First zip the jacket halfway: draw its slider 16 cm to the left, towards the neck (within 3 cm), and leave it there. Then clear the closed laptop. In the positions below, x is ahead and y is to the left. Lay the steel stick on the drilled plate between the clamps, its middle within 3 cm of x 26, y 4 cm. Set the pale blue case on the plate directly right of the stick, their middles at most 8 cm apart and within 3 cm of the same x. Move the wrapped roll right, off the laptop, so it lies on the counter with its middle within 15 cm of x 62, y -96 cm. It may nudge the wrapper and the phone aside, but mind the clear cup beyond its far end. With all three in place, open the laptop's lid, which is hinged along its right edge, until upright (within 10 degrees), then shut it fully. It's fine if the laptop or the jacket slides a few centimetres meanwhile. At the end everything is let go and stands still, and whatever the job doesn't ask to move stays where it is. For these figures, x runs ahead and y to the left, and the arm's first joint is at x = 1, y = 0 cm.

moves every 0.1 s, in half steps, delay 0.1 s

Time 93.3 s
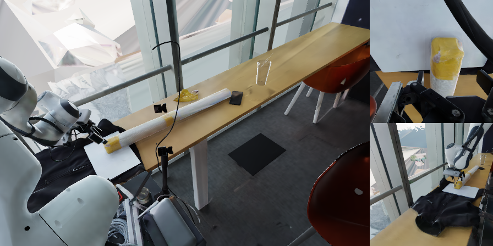C541 R386691446536591523447499585086e385558342

R503498496
hold
hold
hold
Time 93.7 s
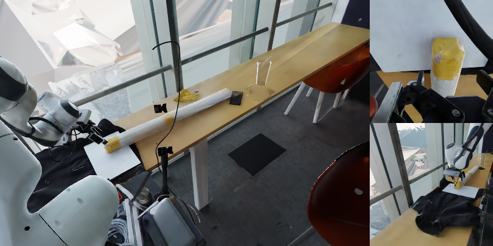C541 R387691446536591522448500585086e385558343

hold
R507522505
R515544510
R518562515
R517568521
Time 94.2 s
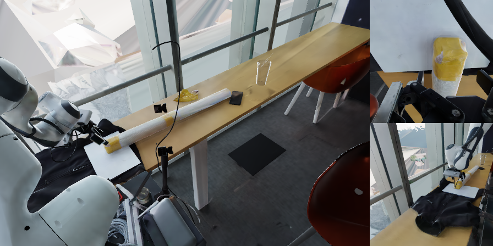C541 R388693445537590522448501585086e385560343

R512564524
R505544523
R501536520
R499528518
